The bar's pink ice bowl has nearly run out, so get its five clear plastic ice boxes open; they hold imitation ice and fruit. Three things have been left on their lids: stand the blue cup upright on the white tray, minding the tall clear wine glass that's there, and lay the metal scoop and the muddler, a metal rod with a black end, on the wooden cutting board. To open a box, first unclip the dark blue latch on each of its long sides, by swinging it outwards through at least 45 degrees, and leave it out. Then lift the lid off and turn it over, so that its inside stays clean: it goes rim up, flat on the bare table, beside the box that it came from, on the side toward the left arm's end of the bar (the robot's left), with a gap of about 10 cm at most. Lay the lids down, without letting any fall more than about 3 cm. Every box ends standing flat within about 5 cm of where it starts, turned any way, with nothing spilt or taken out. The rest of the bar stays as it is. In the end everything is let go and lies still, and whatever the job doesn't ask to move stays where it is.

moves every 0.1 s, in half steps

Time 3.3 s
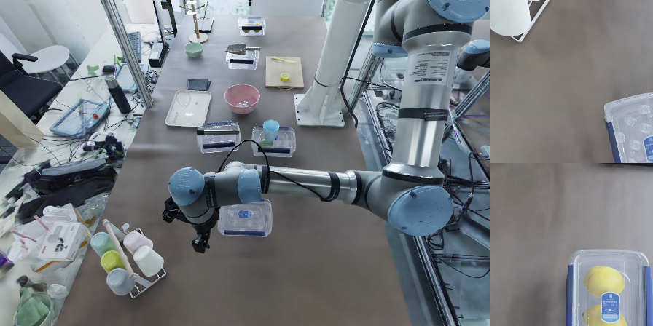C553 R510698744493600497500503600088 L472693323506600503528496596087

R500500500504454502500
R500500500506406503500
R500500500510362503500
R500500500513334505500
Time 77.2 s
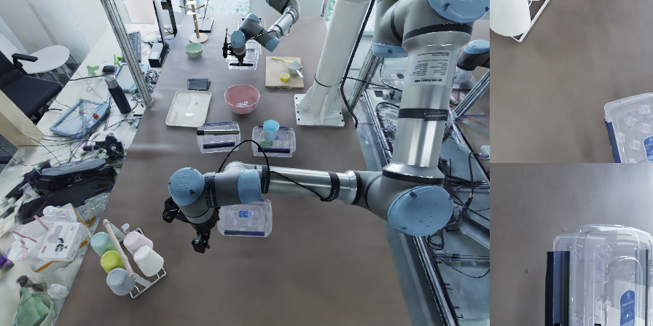C553 R495734628506579561507439579032 L472693323506600503528496596087

hold
hold
hold
hold
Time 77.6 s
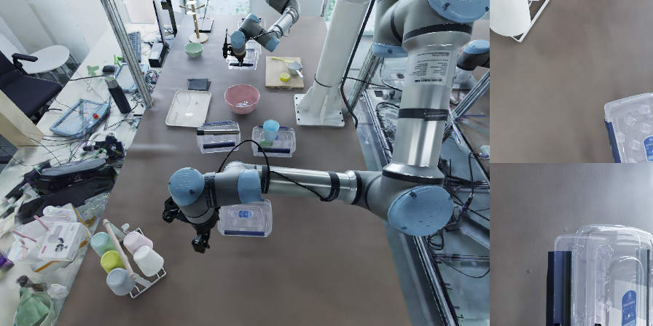C553 R494734628505579561507439579032 L472693323506600503528496596087

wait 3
R501502506510500499500
R501502512520500498500
R502504520526500497500
R503504524528500497500
R503504526522500498500
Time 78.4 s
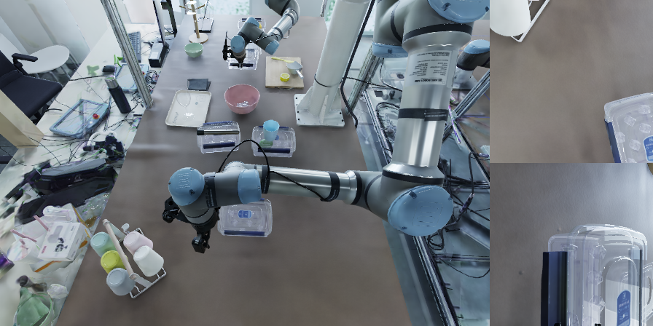C553 R495735630506573568506432573032 L472693323506600503528496596087

R503502526514500499500
R503502524508500499500
R503500524
R502498520
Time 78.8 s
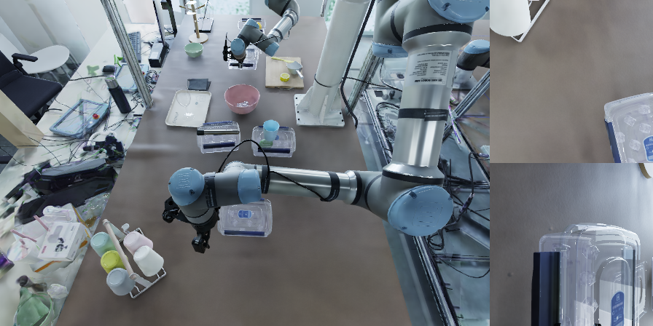C553 R495735632506570571506429570032 L472693323506600503528496596087

R502496516
R501496510502500500468
R499496508500500500468
R499496506500500502468
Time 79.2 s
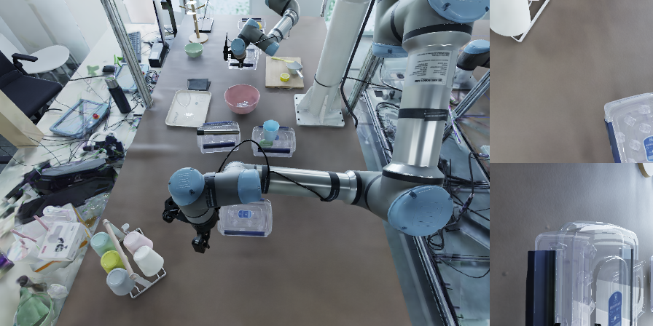C553 R495735633506570572505428569028 L472693323506600503528496596087

R499496506
R498498504500500500477
R498498502500500500477
R500500502500500500477
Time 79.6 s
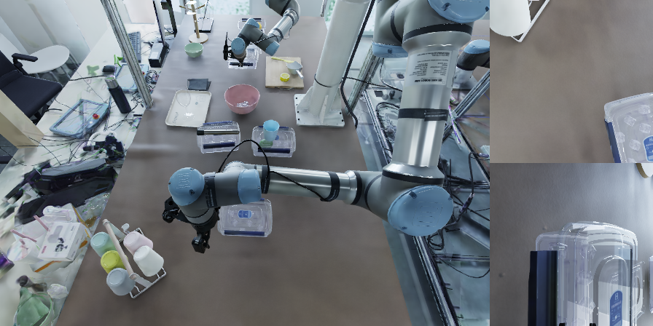C553 R495735634506570572506428569024 L472693323506600503528496596087

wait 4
R500494500
R500486500
R500474502
R500464504
R501458506
R501460506
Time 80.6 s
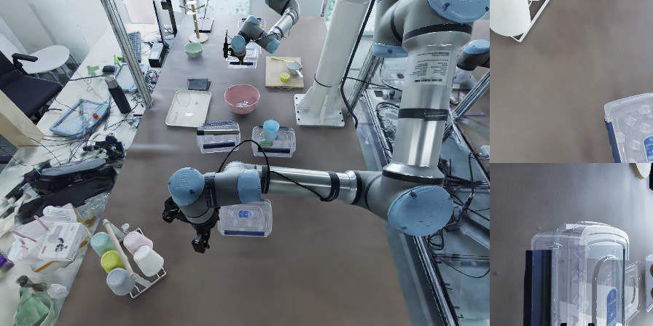C553 R495731634506570572506428569020 L472693323506600503528496596087

R501458508500500500480
R501458508500500500481
R499456510500500500482
R499454510500500500483
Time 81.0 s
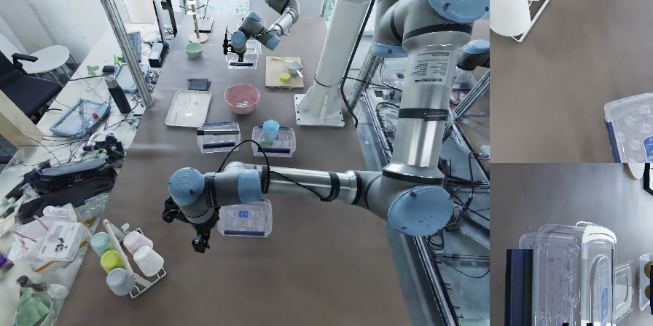C553 R495726635506570571505428569017 L472693323506600503528496596087

R499452512
R501458510
R501458512
R501458514
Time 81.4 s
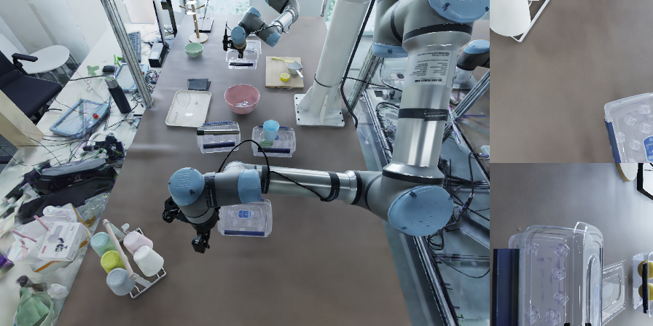C553 R495721637506570571505428570014 L472693323506600503528496596087

R500456516
R500454518
R500456518
R500454518
